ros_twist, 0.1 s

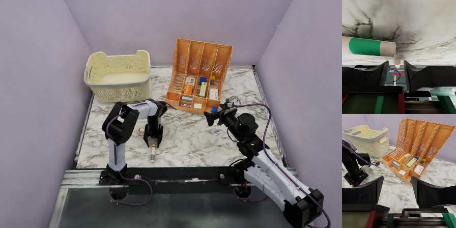R 269 -165 230, 89 45 -10, 45 -89 1, 85. L 173 139 15, -35 2 -94, -4 -100 -1, 49. Camera -173 45 944, 50 -1 -86, -1 -100 0

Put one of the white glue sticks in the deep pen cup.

right_twist: {linear: {x: 0.000, y: 0.000, z: 0.000}, angular: {x: 0.00, y: 0.00, z: 0.00}}
right_gripper: {position: 0.086}
left_twist: {linear: {x: 0.002, y: -0.002, z: 0.004}, angular: {x: 0.00, y: 0.00, z: 0.00}}
left_gripper: {position: 0.049}
